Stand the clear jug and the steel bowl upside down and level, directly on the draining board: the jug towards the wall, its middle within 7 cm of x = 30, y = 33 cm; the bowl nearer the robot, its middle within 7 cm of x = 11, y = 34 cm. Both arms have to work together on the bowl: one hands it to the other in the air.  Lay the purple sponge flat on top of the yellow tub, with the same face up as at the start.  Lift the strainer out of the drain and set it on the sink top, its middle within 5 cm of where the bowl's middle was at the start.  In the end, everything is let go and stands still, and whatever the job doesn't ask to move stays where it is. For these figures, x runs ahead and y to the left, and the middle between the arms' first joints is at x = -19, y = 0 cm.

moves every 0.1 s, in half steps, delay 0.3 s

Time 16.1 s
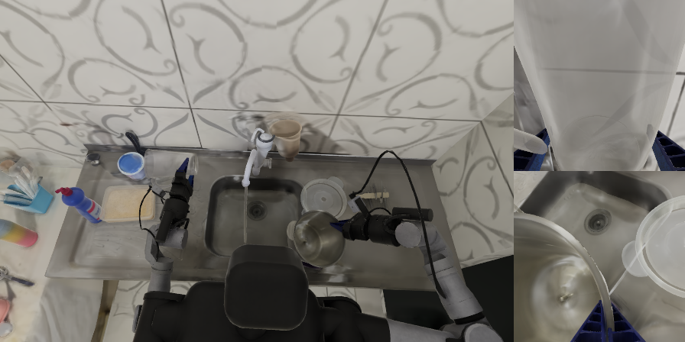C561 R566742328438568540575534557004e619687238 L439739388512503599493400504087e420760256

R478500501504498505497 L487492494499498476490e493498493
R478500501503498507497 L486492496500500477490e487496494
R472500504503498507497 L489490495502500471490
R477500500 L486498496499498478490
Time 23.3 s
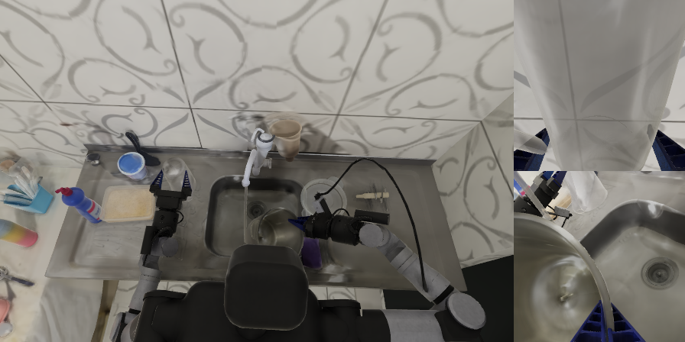C561 R530744333419543539557545569004e620695252 L424743384510486598401500511094e407754249

R482500503
R487500502 L501490494496500500500
R490500501500498500497 L500480488490502501500
R488500500 L495466485491500499500
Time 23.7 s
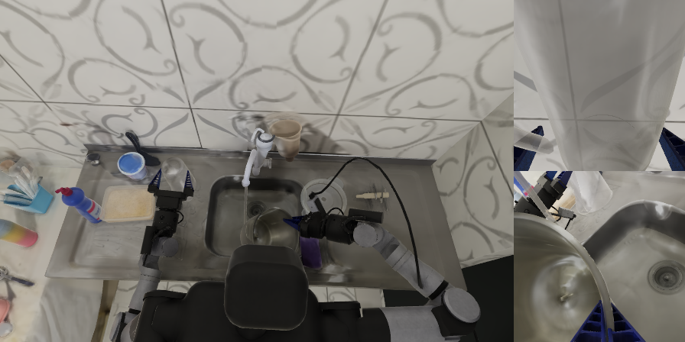C561 R526744333418542537555546569004e620697255 L424743384510486598401500511103e408755249

R490500501 L491464485493498500500
R490500501499498502497 L495462485494500499500e538510503
R488500500 L497464486493500500500e511502502
R493500503 L499474490
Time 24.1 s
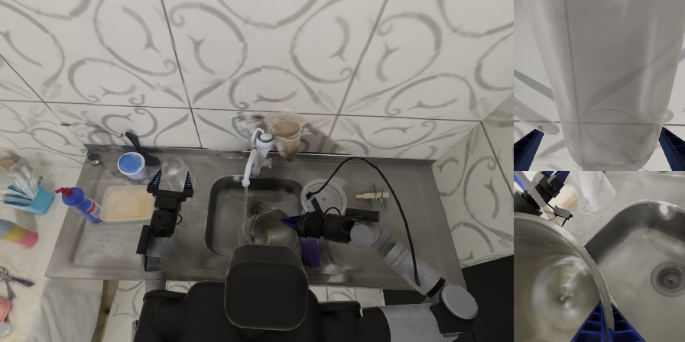C561 R524744333417543536555546570004e619698256 L425740382512493599401500512103e420760247

R492500505 L501476487493502500500
R488502504 L502480482487504499500
R485502502499498502497 L501468479488504500500e469492504
R484500499 L503470480486506500500e453488504
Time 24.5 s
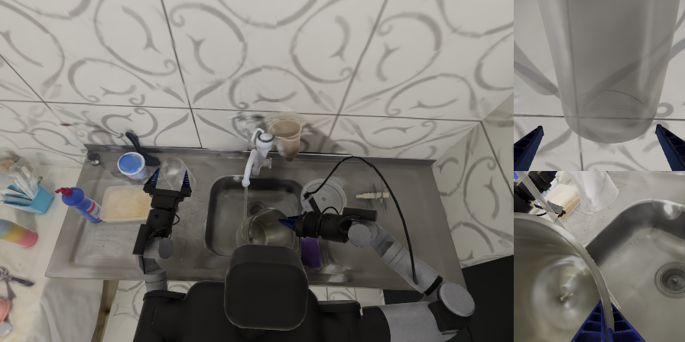C561 R522745333417542535553547570004e619699258 L425735380512499599401501512103e424761248

R492500502 L505482484491504504500
R489502503 L503484483490504501500
R482504503502498501497 L508490476482508496500e451482507
R478504501 L509482475480510497500e439476511
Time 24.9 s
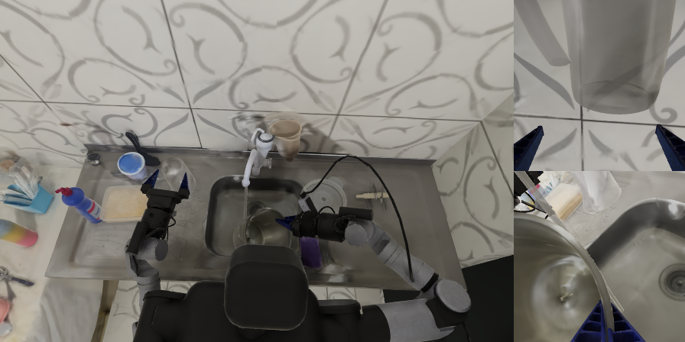C561 R519745333416542534553548570004e618701260 L425732376516510598401503516103e419760249

R480506502499498502497 L510488473479510499500
R480504502 L510488473480510497500
R479504503499498502497 L510486473480510497500
R480504502 L510488473482510498500
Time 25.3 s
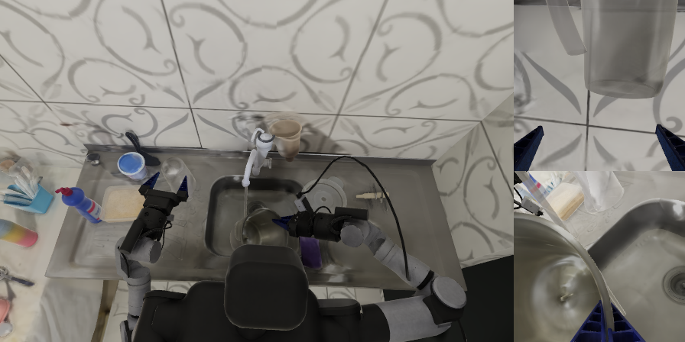C561 R516746333415542533552548571004e618703262 L427730372522523595402508520103e411756251

R485504502500498500497 L510488473483508497500
R485504502 L510490473484508495500
R486502503502498501497 L509488478488506497500
R486502503 L508492479488504497460
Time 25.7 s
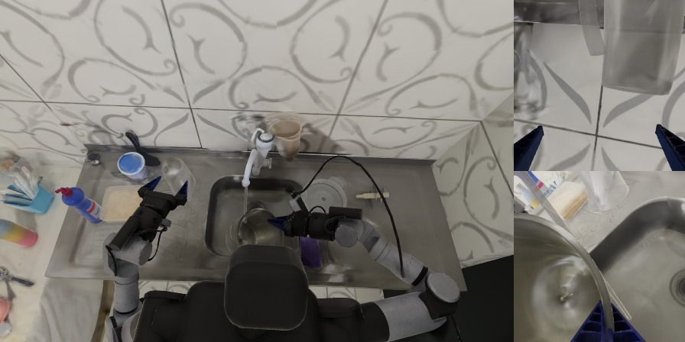C561 R512748334415541532550549571004e616705265 L429729366529536589404514526103e402751254

R488502504499498502497 L513492475487506494460
R486502503 L512492472485506493460
R486502503 L510490473487506494470
R489502503 L506492483492504497482
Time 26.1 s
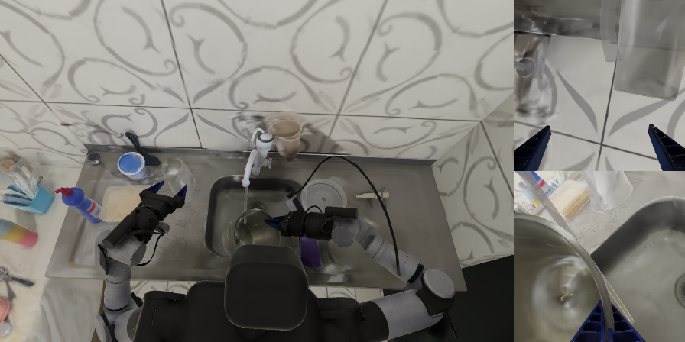C561 R509749334414541531549549572004e615707267 L431728361534544583406521528080e397747257

R490500501 L506494483492504495493
R487502502501498503497 L513494475488506493500
R486500500 L509492475487504494500
R487502502 L510492476487504494500
